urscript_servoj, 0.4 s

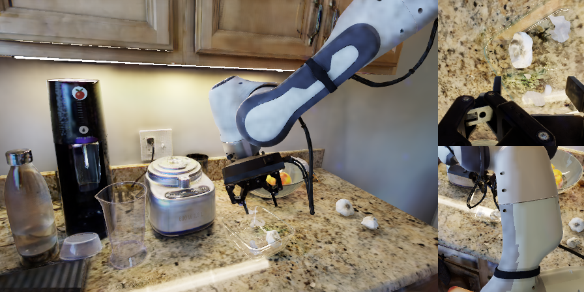R joints 29 44 8 -89 -20 116 71, 536 322 116, -10 -35 -93, 38 85 -36, 73. Camera 65 670 465, 87 -40 -30, -40 -91 5
servoj([0.5147, 0.7698, 0.1311, -1.5508, -0.3524, 2.0279, 1.2312])
rq_move(42)

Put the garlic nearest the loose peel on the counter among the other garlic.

servoj([0.5050, 0.7822, 0.1466, -1.5238, -0.3066, 1.9790, 1.2116])
rq_move(40)
